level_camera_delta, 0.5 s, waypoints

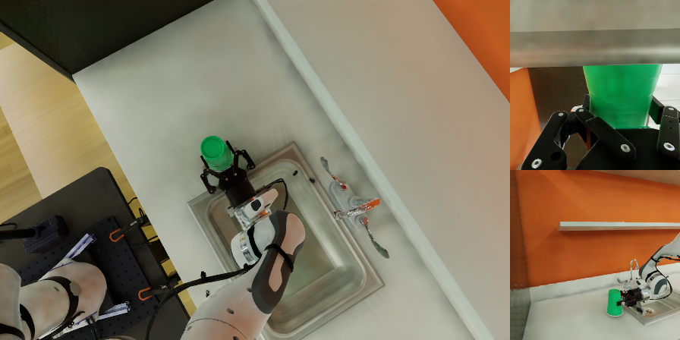R -110 782 168, -51 -1 86, -86 0 -51, 75. Camera 965, 0 99 14, 100 0 0

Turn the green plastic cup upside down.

R499499499499500500513
